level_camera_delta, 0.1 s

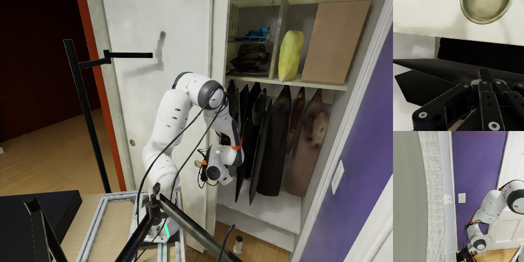R 176 753 1015, 28 49 82, 14 -87 47, 0. Camera 747, 0 44 90, 100 0 0

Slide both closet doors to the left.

R484507520499501500499
